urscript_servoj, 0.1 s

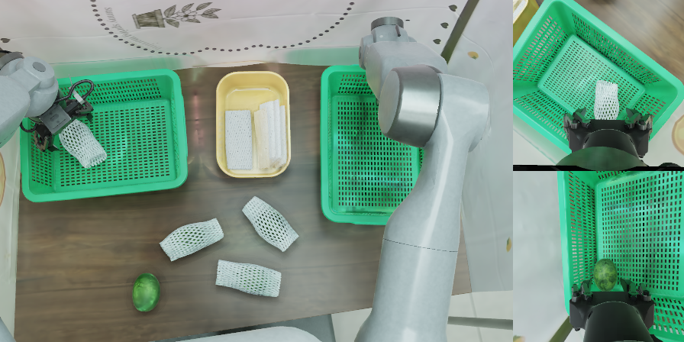R joints -138 -71 28 67 -8 35 -21, 518 -458 63, -5 -35 -94, 17 92 -35, 64. L joints -43 -66 125 -71 -15 -23 38, 545 271 98, -2 -1 -100, -57 82 0, 89. Camera 134 -61 1325, 22 -3 -98, -15 -99 0
servoj([-2.4157, -1.2365, 0.4969, 1.1659, -0.1312, 0.6079, -0.3637]) # right
rq_move(72) # right
servoj([-0.7547, -1.1551, 2.1794, -1.2325, -0.2540, -0.4099, 0.6546]) # left
rq_move(0) # left

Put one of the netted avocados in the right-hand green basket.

servoj([-2.2544, -1.2202, 0.4745, 1.3911, -0.1404, 0.4432, -0.3577]) # right
rq_move(75) # right
